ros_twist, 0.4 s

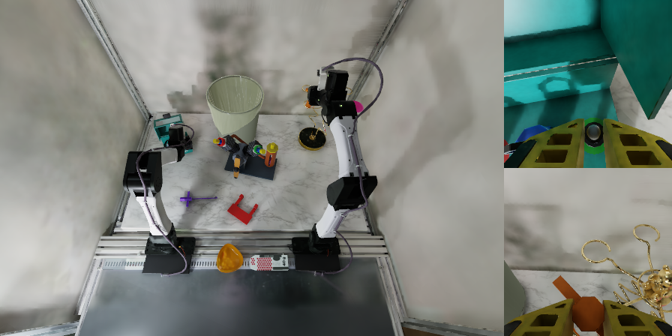R 520 -279 390, 89 4 -44, 5 -100 1, 18. L 515 321 72, 78 14 -61, 17 -99 0, 12. Camera -172 -11 952, 51 -2 -86, 0 -100 2

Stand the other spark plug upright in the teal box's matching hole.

right_twist: {linear: {x: 0.000, y: 0.000, z: 0.000}, angular: {x: 0.00, y: 0.00, z: 0.00}}
right_gripper: {position: 0.000}
left_twist: {linear: {x: 0.000, y: 0.000, z: -0.004}, angular: {x: -0.01, y: 0.01, z: -0.01}}
left_gripper: {position: 0.027}
